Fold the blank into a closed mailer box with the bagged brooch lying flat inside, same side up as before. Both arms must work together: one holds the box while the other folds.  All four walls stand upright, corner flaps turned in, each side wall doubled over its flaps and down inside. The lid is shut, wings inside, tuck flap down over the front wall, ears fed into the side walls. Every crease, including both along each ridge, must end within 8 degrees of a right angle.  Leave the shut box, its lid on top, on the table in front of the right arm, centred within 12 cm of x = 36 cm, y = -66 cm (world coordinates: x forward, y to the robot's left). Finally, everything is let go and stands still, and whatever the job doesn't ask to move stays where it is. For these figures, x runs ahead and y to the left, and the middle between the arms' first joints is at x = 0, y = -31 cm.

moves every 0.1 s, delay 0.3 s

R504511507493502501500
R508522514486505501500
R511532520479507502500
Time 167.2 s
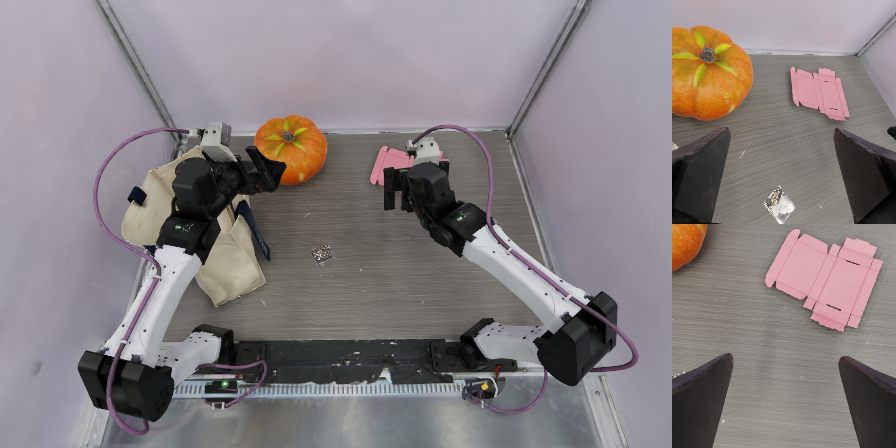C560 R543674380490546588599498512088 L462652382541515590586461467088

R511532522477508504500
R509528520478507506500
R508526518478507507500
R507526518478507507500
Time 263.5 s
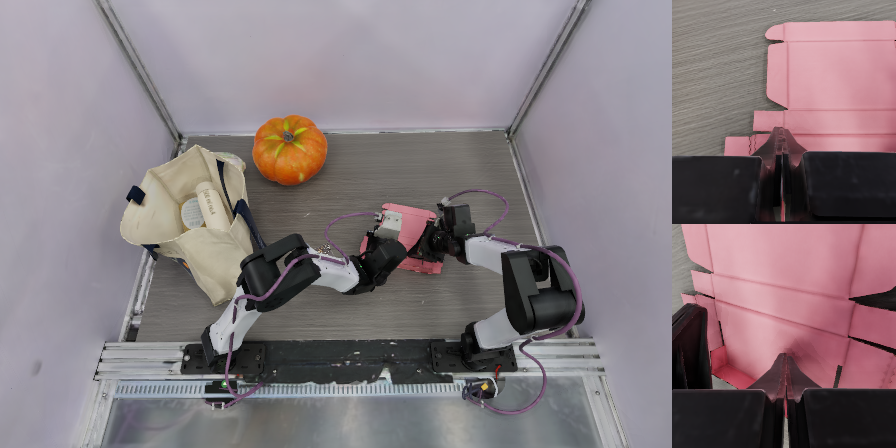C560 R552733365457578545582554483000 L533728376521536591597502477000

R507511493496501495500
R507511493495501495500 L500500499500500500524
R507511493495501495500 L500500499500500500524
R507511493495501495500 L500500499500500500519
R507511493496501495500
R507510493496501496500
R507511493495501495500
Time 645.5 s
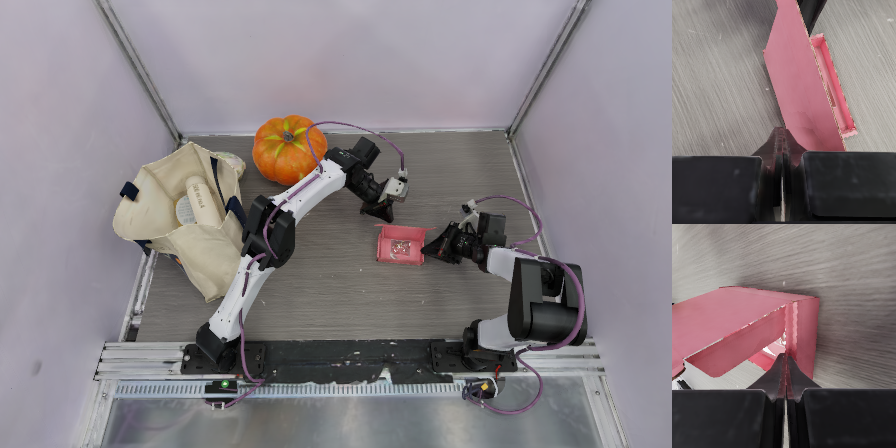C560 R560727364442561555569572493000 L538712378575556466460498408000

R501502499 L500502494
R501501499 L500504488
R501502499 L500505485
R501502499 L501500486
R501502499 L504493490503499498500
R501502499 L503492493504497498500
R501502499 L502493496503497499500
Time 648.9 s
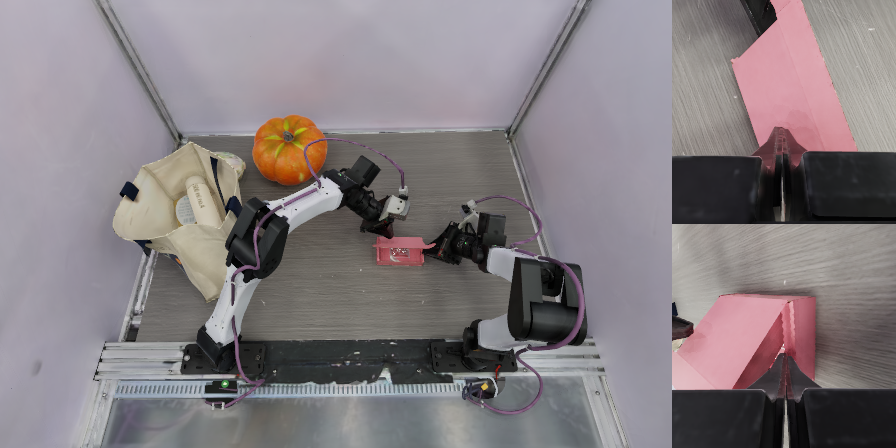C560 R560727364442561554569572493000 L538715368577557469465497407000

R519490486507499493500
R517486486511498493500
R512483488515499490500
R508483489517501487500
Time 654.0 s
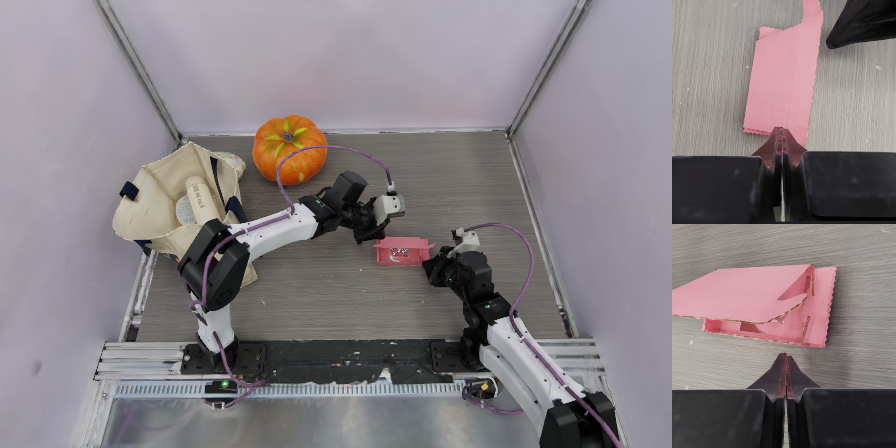C560 R558721352469549581592537513000 L531704363581558510515497401000

R500505509505504500500 L496493496504467494500
R499505508504503501500 L494492497505466493500
R499504504503502501500 L493491497505466493500
R500503502503501501500 L492492496505465493500
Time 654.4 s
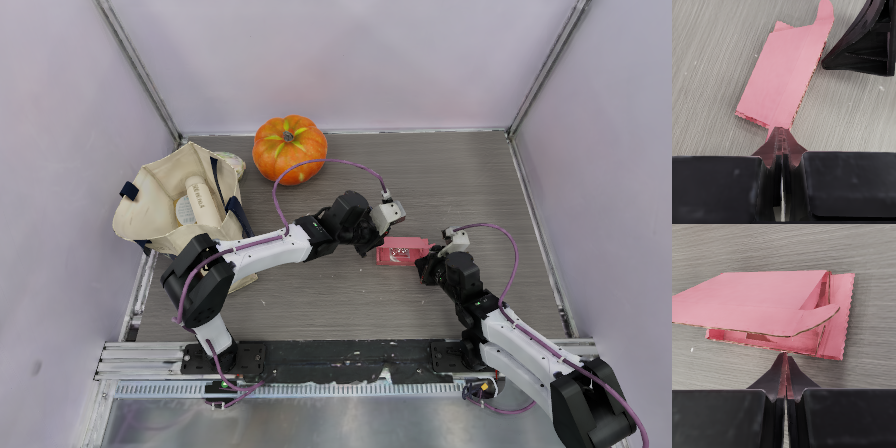C560 R554723355470547583593534513000 L530704358575558532539499408000

R501502499 L491495496507465492500
R501502498 L490500496508464492500
R502504497 L489504496509464492500
R502505496 L489504497510463491500
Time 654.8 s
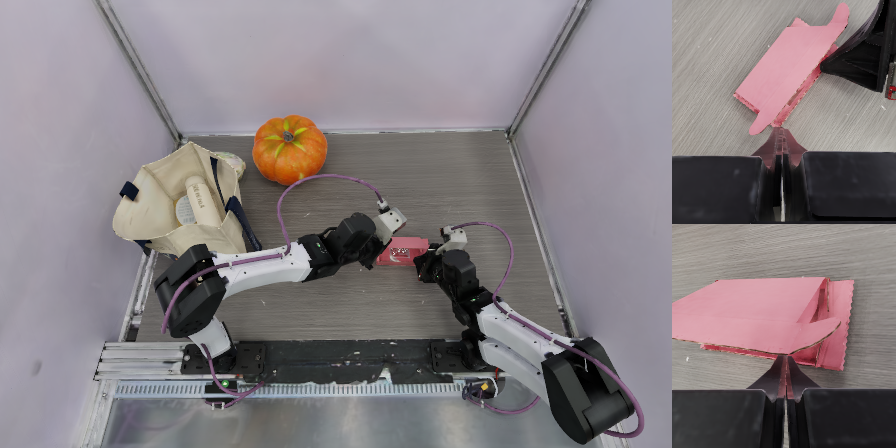C560 R554724357472547584593534512000 L529703354565556551561501421000

R502505496 L489506497510463491500
R501503498 L487512497510463492500
L486518501509464495500
L487517505509466496500
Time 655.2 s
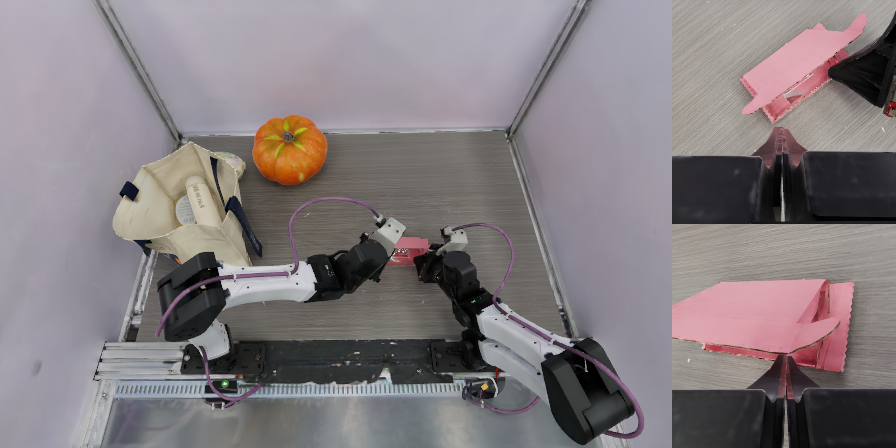C560 R554724356472546584593535513000 L529703350552549570580502440000

L489509508508474496500
R500502499 L490504508508476496500
R501502499 L490503506508478496500
R500502499 L493504504508480498500
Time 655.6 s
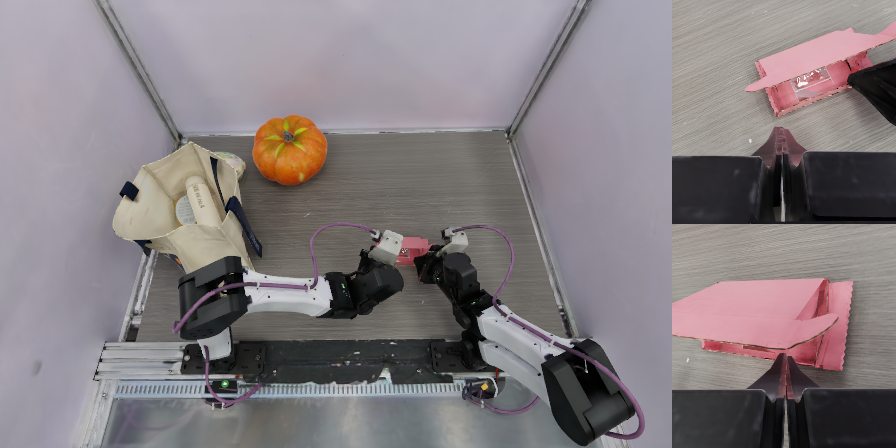C560 R554724356472545585593535513000 L528709348532544584593503463000

R501502499 L492509502507480499500
R501502499 L490511501507480501500
L490510501508480501500
L489507500507484501500
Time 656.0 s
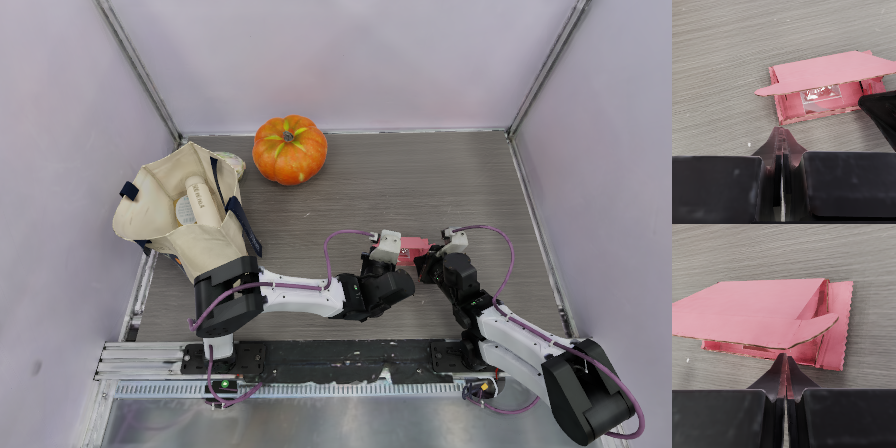C560 R554724356472545585593535513000 L528709350519540590598500479000

L488505499507489502500
L487502499507493503500
L490499500507495502500
L492499500506496502500
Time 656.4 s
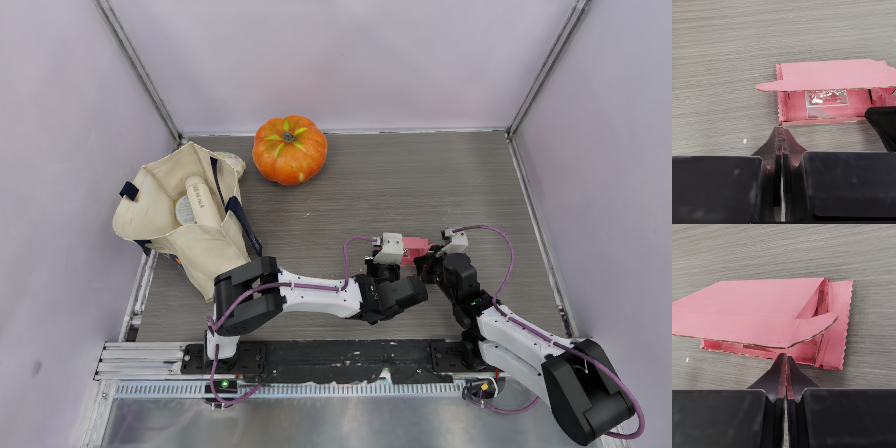C560 R554724356472545585593535513000 L528712351507539592600499492000

L493499499506496502500
L493500499506496503500
L493501500505497503500
L494502501503498503500
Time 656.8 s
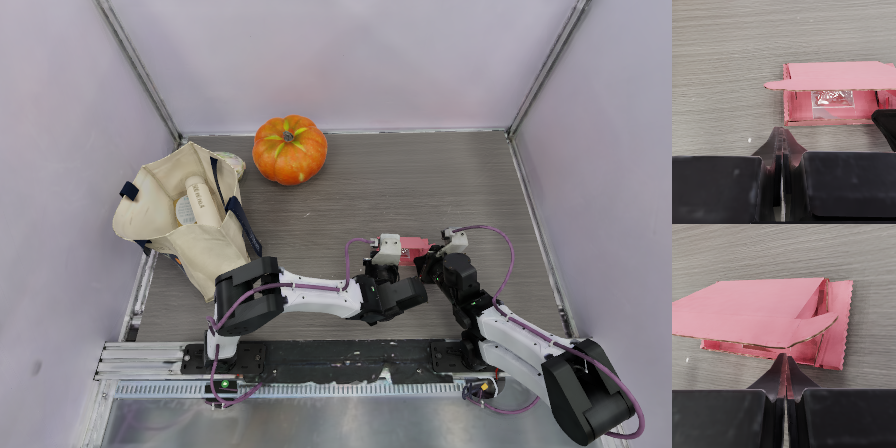C560 R554724356472545585593535513000 L527712351505538592600499495000

L496501502
L497501501
L498502501
L498503500
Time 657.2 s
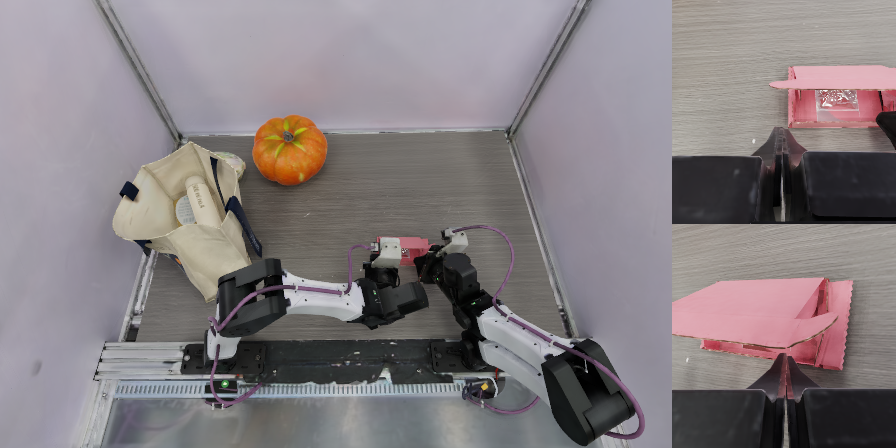C560 R554724356472545585593535513000 L526712350502534594600501497000

L499503500
L499503499
L499503500
L499503499
L500502500
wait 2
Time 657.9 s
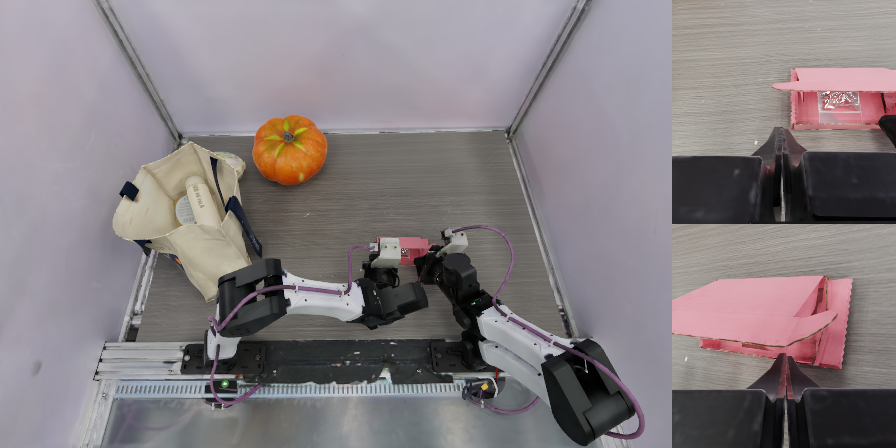C560 R554725356472545585593534513000 L525712350502533594600502498000

hold
R499500501 L501503502500500500540
R499500502 L501505505500500500540
R499500503 L501508507501500500540
R499498505 L501508509501500499529
R499496506502501501500 L502504509501500498525
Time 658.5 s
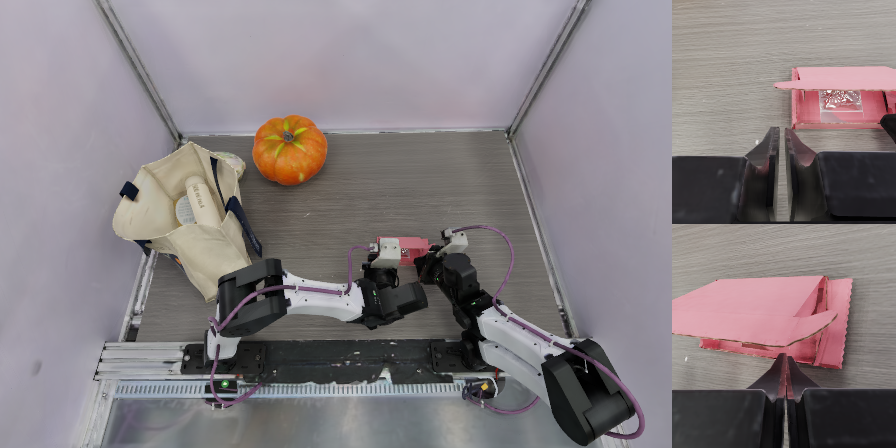C560 R554725356472545585593534513000 L525712350502533594600502498022

R498493506503501501500 L503500512501500497515
R497491507504501502500 L503498513501500497500
R497491507504501502500 L503498511501500497500
R498490507505501502500 L503499511
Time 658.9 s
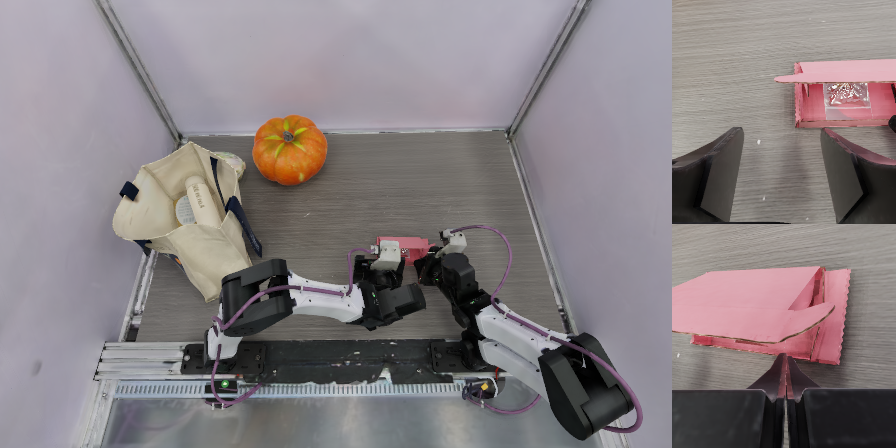C560 R555727355473549583594533511000 L525715351501533595600504497066

R498491506504501502500 L504499511
R499493505503501502500 L504499510
R499494504503501501500 L503500508
R499495504 L503500506
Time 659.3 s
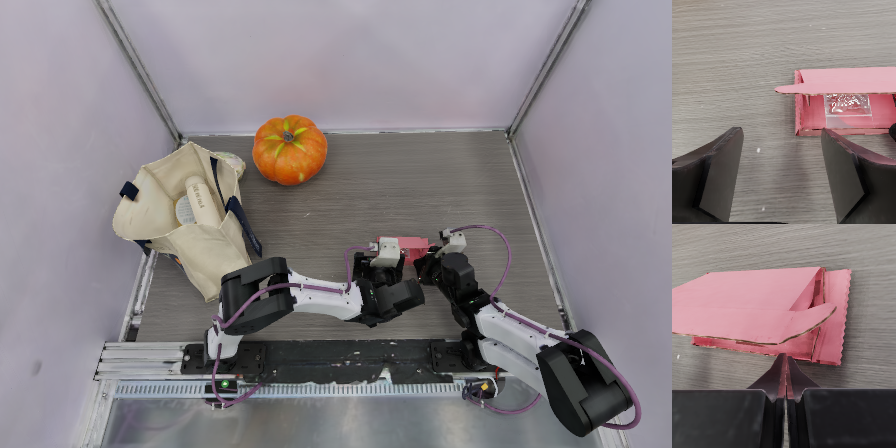C560 R554727356472548583593534512000 L525715353501531595600504497067

R500496503 L503500504
R500498502 L503500504
L503500504
L503500504
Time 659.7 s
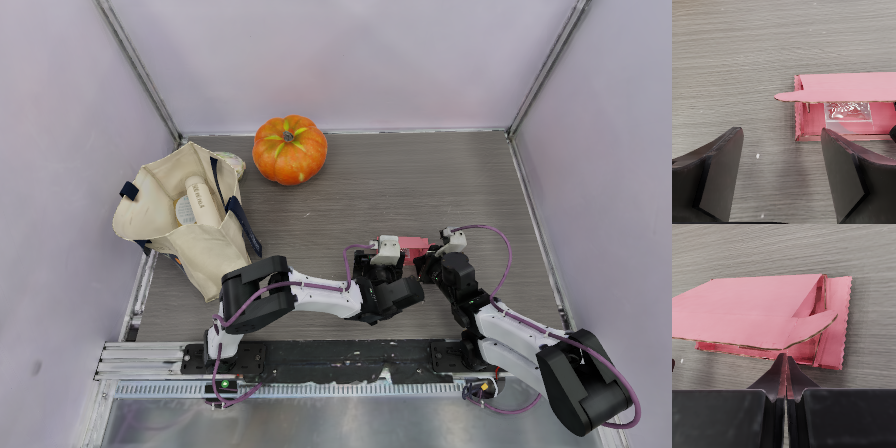C560 R554726357473546584593534512000 L525715355501531595600504497067

L502500503
hold
hold
hold
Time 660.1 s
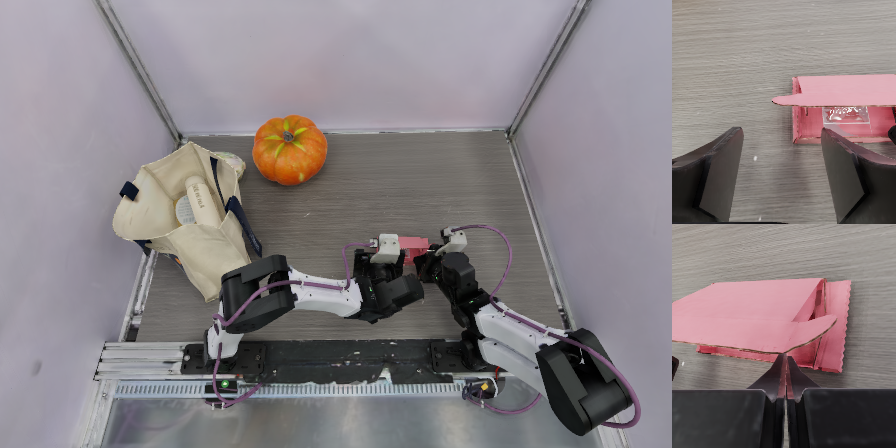C560 R554725357473545585593534512000 L525715355502531595600502497067

hold
hold
R500501499
R500503499
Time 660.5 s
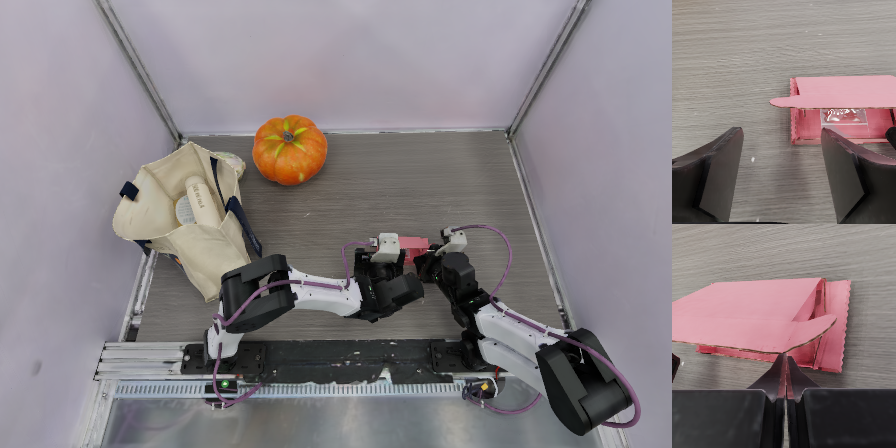C560 R554725357473545585593534512000 L526715356502532595600502497067

R500504499
R499504500
R500505499
R500505499
R500505498
R501505498
R501505497
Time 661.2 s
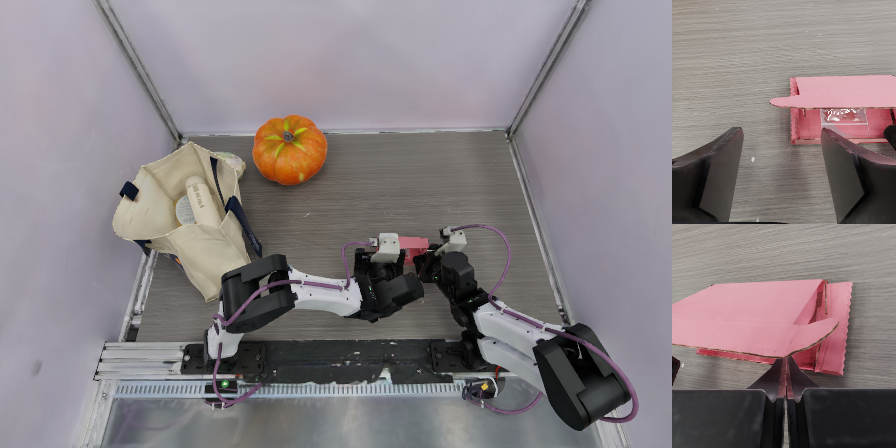C560 R554726358473545585593534512000 L526715356502532595600502497067

R501505497
R501505497
R501505497
R501505497
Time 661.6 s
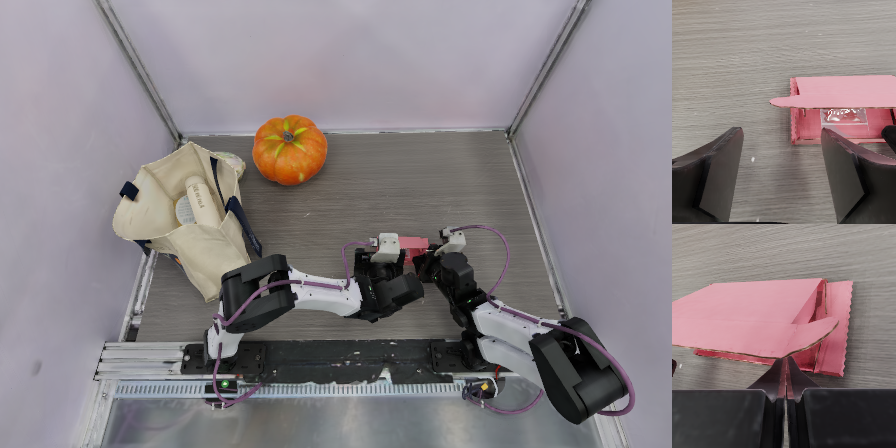C560 R554726358473545585593534512000 L526715356502532595600502497067

R501505496
R501504496
R501504497
R501504497
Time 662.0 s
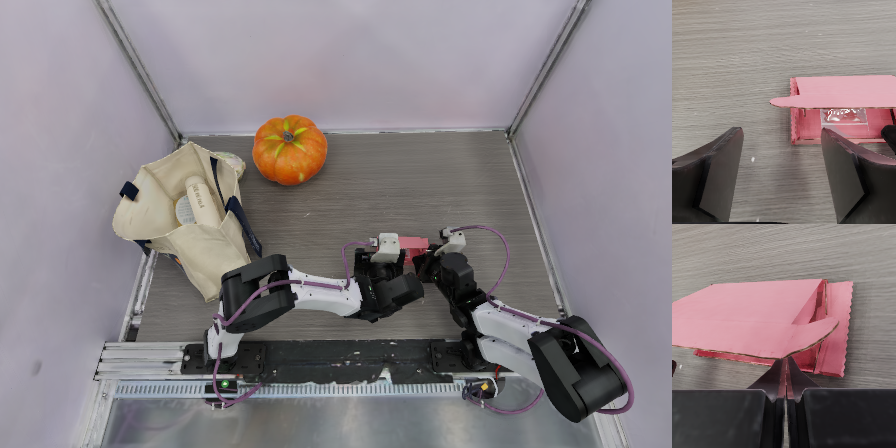C560 R554726358473544585593535512000 L526715356502532595600502497067

R501504497
R501504497
R501504497
R500500500500500500500
R500500500
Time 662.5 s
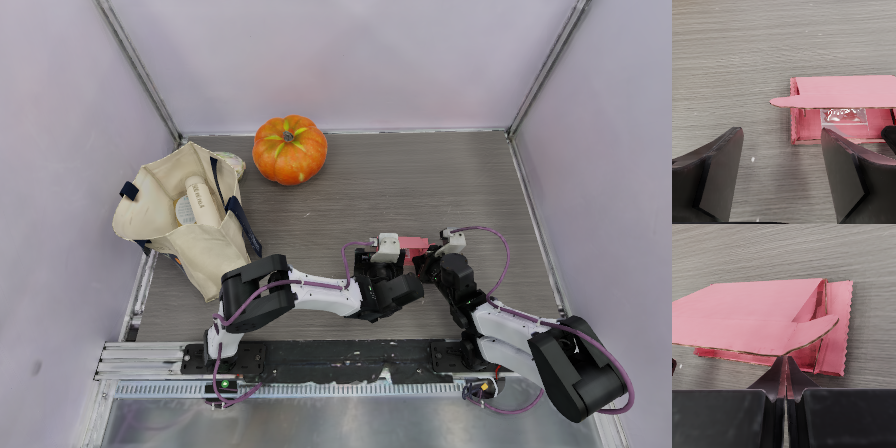C560 R554726358473544586593535512000 L526715356502532595600502497067

hold
hold
hold
hold
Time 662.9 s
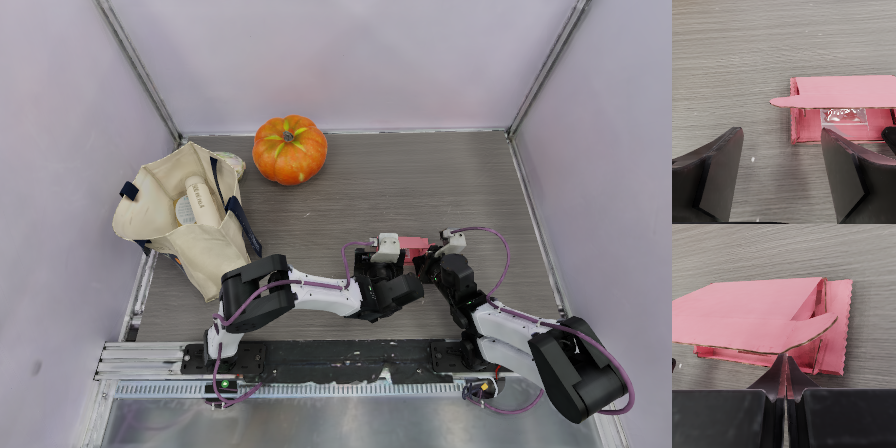C560 R554727358473544586593535512000 L526715356502532595600502497067

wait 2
L500500502
L500499505500499500500
L499499507
L499499510
L500496511497499500500
L502494511495499499500
L505492509493500498500
L506491509491500497500
L505492508490501498500
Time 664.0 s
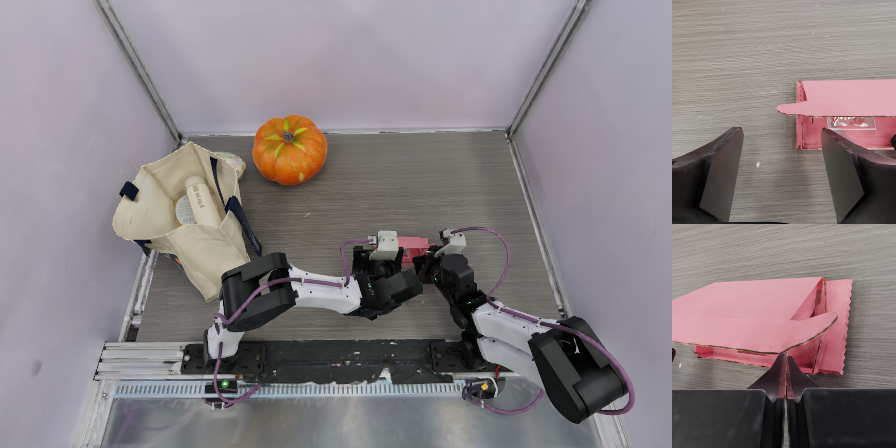C560 R554727358473544586593535512000 L524716358500532595600504499067

L505492508488501498500
L504492508488501498500
L505491507488501497500
L504493507487501497500
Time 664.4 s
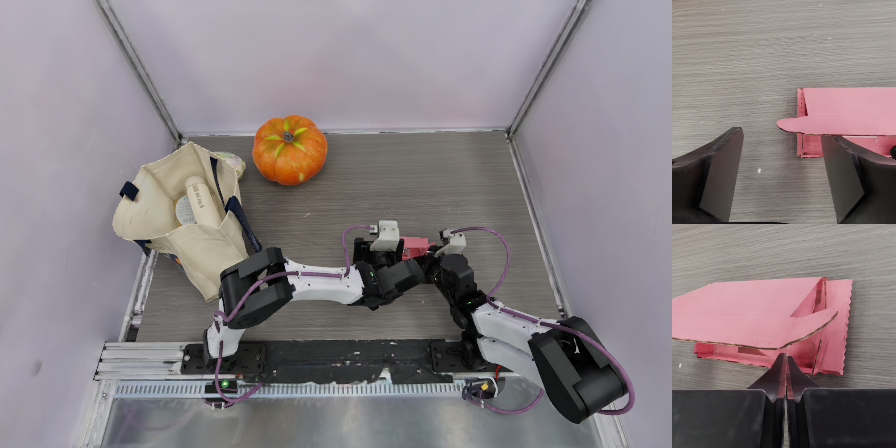C560 R554727358473544586593535512000 L524714361499539592600504499067

L504493508486501497500
L504493509486501497500
L504494510486501498500
L503497505489501498500
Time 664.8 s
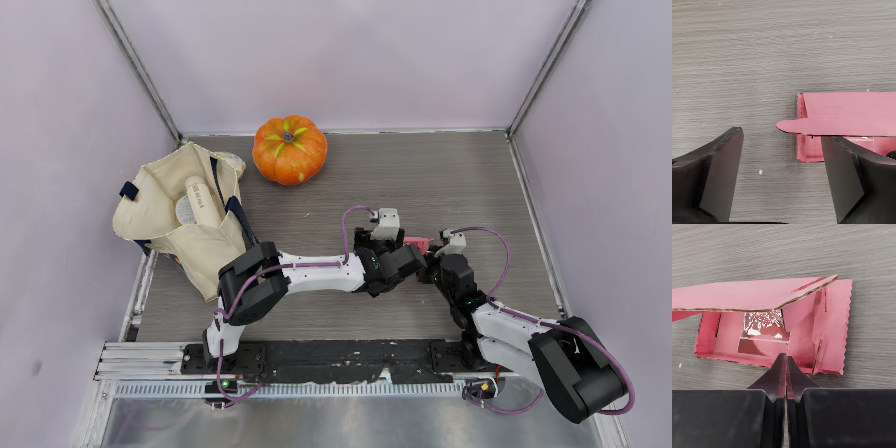C560 R554727358473544586593535512000 L525712364499549587600504499067

L503499504489501499500
L503499503489501498500
L505497505490501498500
L505495507490500497500
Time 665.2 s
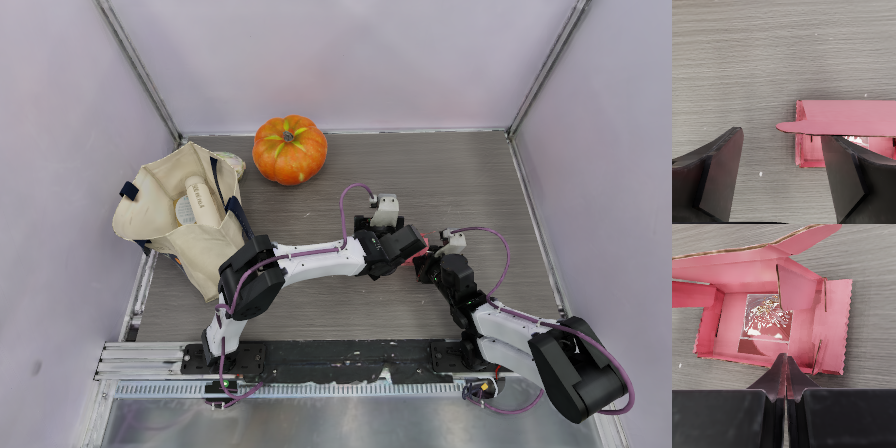C560 R554727358473544586593535512000 L524710367499557582600504499067

L504495507490500497500
L505496506490500497500
L504497504492501497500
L503497501495501497500
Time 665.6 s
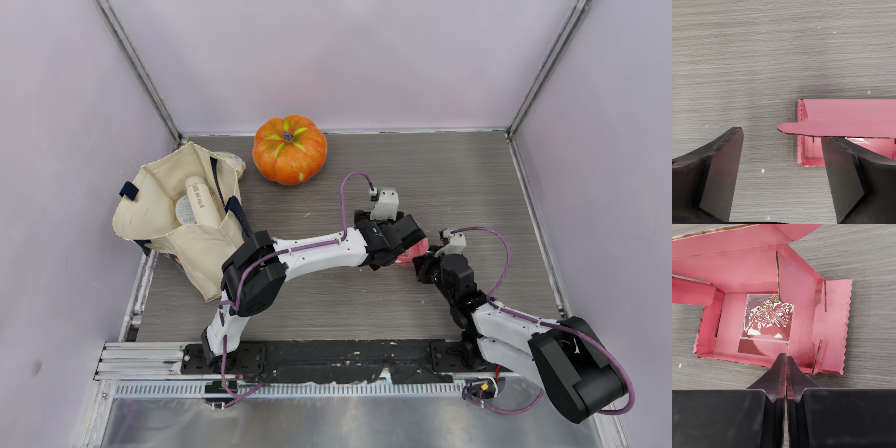C560 R554727358473544586593535512000 L525710369498563577600504499067

L504497499497501497500
L505496499498501497500
L505496500498500497500
L505495500499500497500
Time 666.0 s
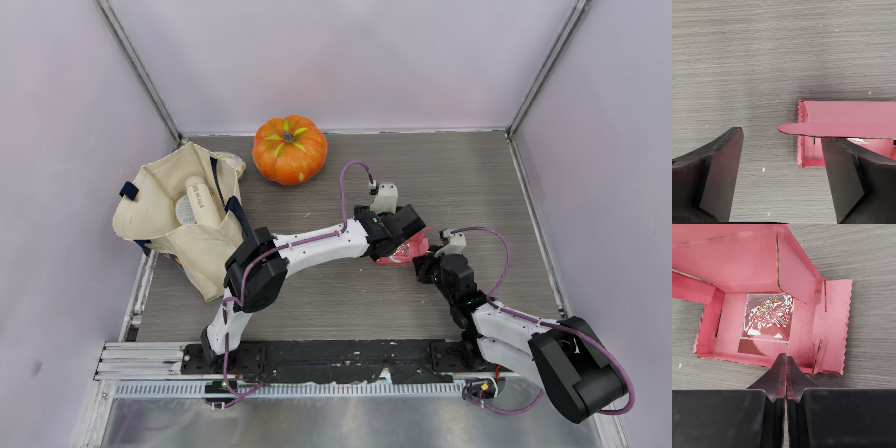C560 R554727358473544586593535512000 L524710370498568573600504499067

L505495501499500497500
L504496501
L502498501
hold
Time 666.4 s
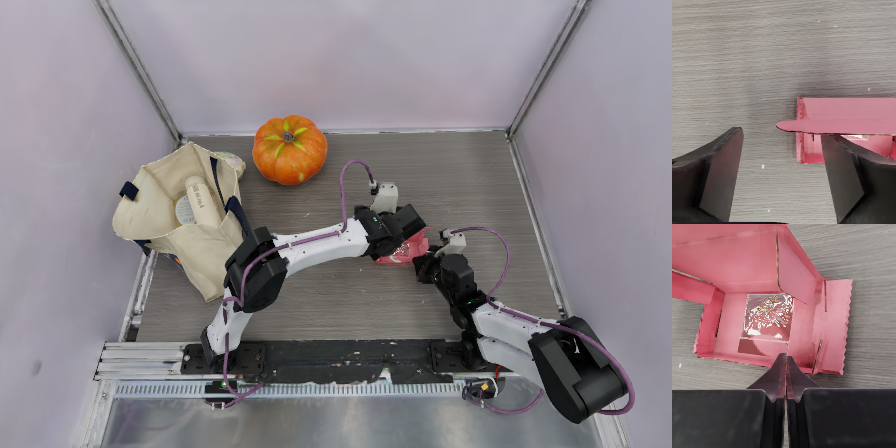C560 R554727358473544586593535512000 L525710370499569572600504498067

hold
hold
hold
hold
